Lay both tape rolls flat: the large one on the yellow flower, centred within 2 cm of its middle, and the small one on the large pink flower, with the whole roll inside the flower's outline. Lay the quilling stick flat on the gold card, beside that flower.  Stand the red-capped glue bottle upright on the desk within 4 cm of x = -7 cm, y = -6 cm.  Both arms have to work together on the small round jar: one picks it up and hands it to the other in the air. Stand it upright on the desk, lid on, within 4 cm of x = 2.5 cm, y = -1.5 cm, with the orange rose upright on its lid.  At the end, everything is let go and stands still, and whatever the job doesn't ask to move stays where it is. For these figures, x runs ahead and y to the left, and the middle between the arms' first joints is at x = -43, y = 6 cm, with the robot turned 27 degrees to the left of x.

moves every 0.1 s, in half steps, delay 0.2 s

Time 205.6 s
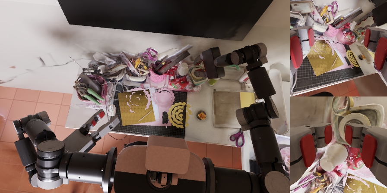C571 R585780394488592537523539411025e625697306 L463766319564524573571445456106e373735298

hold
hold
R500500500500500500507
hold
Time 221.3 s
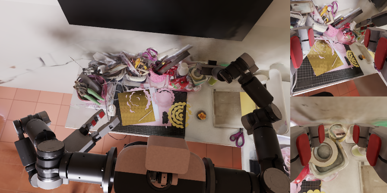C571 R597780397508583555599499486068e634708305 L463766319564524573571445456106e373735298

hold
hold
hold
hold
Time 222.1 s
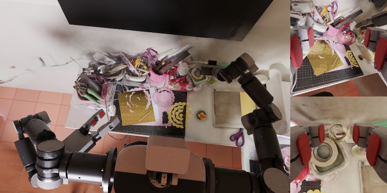C571 R597780397508583555599499486069e634708305 L463766319564524573571445456106e373735298

hold
hold
hold
hold
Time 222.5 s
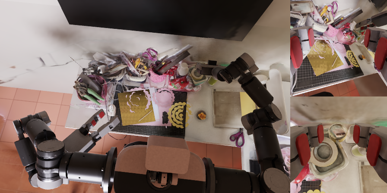C571 R597780397508583555599499486064e634708305 L463766319564524573571445456106e373735298

hold
hold
R501504506
R501508510499500502500
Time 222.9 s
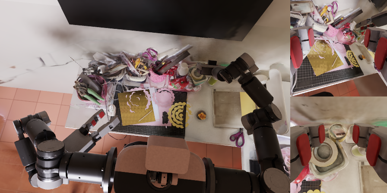C571 R597780397508583555599499486068e634708305 L463766319564524573571445456106e373735298

R501508510
R500504507
R500506504499500502500
R500508504
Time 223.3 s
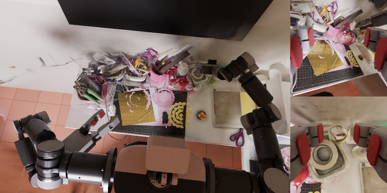C571 R597782399508583555599500486064e633708305 L463766319564524573571445456106e373735298

R501506506501500503500
R501506506
R502506504
R501504503
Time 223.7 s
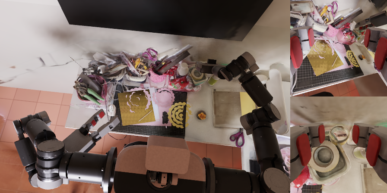C571 R597783400506583555599502486068e633709305 L463766319564524573571445456106e373735298

R499504502499500502500
R501504503
R502504501
R500504500
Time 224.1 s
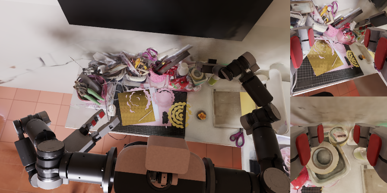C571 R597783401506583555599502486067e634709305 L463766319564524573571445456106e373735298

R499506502
R501506503
R502504501e503492499
R499504502e503492499
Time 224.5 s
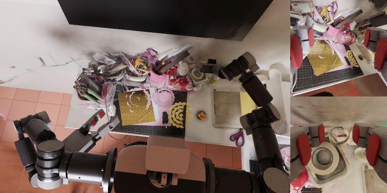C571 R597785401506584555599503486067e634709305 L463766319564524573571445456106e373735298

R503502502
R502504501
R500506500
R500504500
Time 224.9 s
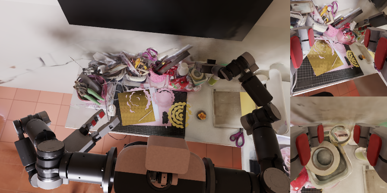C571 R596785401505584555599503487067e634709305 L463766319564524573571445456106e373735298

R500504500
hold
hold
hold
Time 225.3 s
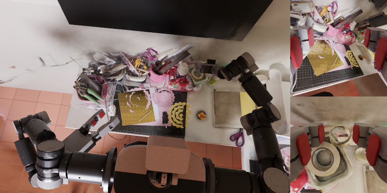C571 R596786402505584555599503487067e634709305 L463766319564524573571445456106e373735298

hold
hold
hold
hold
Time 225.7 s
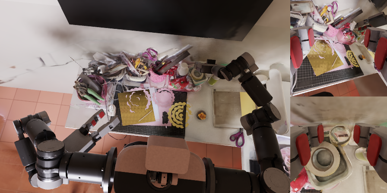C571 R596786402505584555599503487067e634709305 L463766319564524573571445456106e373735298

hold
hold
hold
hold
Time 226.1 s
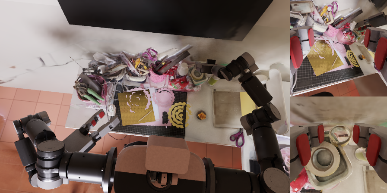C571 R596786402505584555599503487065e634709305 L463766319564524573571445456106e373735298

hold
hold
hold
hold
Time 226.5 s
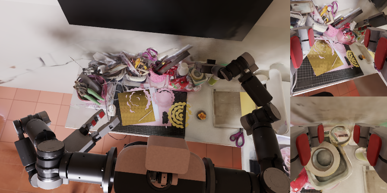C571 R596786402505584555599503487068e634709305 L463766319564524573571445456106e373735298

hold
hold
hold
hold
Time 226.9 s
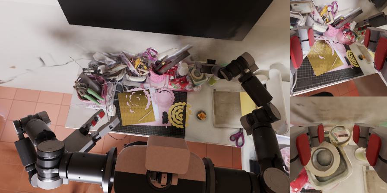C571 R596786402505584555599503487065e634709305 L463766319564524573571445456106e373735298

hold
hold
hold
hold
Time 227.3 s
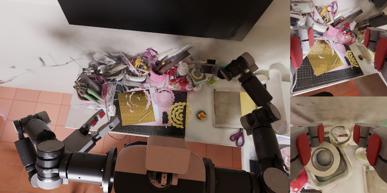C571 R596786402505584555599503487068e634709305 L463766319564524573571445456106e373735298

hold
hold
hold
R500500500499500502505
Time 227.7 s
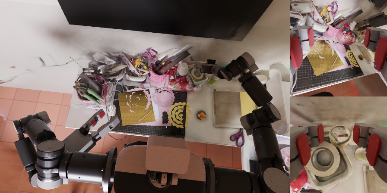C571 R596786402505584555599503487064e634709305 L463766319564524573571445456106e373735298

hold
hold
hold
hold
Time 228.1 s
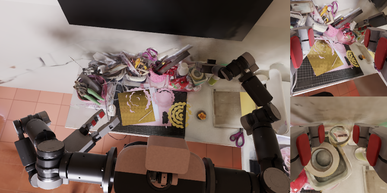C571 R597786402505584554599503486068e634709305 L463766319564524573571445456106e373735298

hold
hold
hold
hold
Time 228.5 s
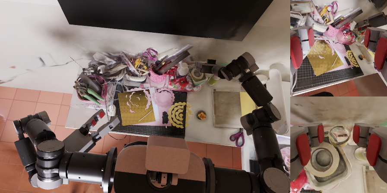C571 R597786402505584554599503486063e634709305 L463766319564524573571445456106e373735298

hold
hold
R500500500500500500505
hold
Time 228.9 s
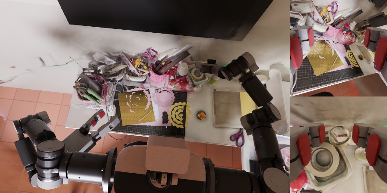C571 R597786402505584554599503486068e634709305 L463766319564524573571445456106e373735298

hold
R500500500500500500505
hold
hold
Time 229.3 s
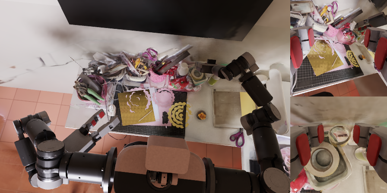C571 R597786402505584554599503486064e634709305 L463766319564524573571445456106e373735298

hold
hold
hold
hold
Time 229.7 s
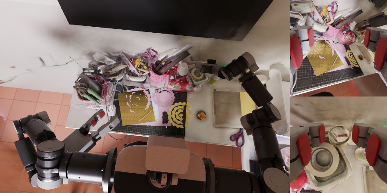C571 R597786402505584554599503486067e634709305 L463766319564524573571445456106e373735298

hold
R500500500500500500505
hold
hold
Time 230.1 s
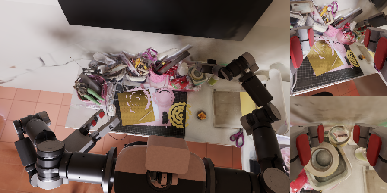C571 R597786402505584554599503486065e634709305 L463766319564524573571445456106e373735298

R500500500500500500506
hold
hold
hold
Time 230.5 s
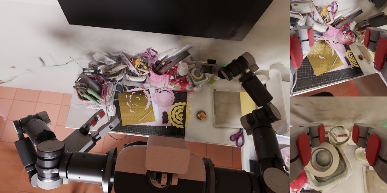C571 R597786402505584554599503486066e634709305 L463766319564524573571445456106e373735298

hold
hold
hold
R502500501
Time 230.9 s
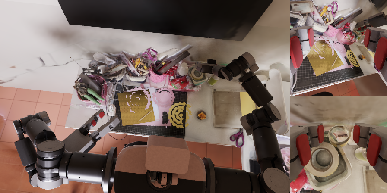C571 R597786402505584554599503486066e634709305 L463766319564524573571445456106e373735298

R504500500500500500507
R506500499
hold
R502502501
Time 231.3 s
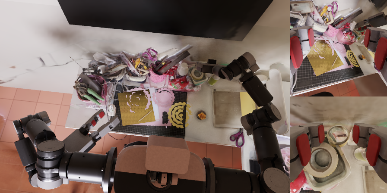C571 R598786402505584554599503486066e634709305 L463766319564524573571445456106e373735298

R502504501
R502504501
R502504501
R501504503
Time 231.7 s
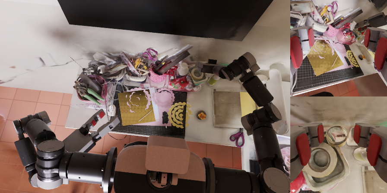C571 R598787402505584554599503486066e634709305 L463766319564524573571445456106e373735298

R502504504
hold
hold
hold
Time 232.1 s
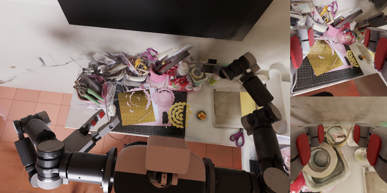C571 R598787403505584555599504486067e635710305 L463766319564524573571445456106e373735298

hold
R499500497
R499498494
R497496493
R497496493
R497490493
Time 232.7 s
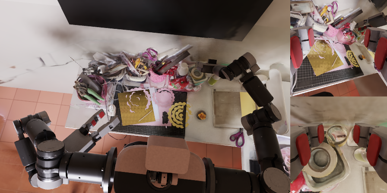C571 R598787402505584554599503486067e635710305 L463766319564524573571445456106e373735298

R497486493
R497480493
R498476492
R499474490
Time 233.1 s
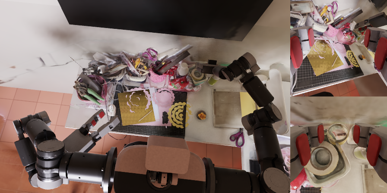C571 R597785400505584554599503486067e635709305 L463766319564524573571445456106e373735298

R499474490
R499484494
R500494500
R500500500
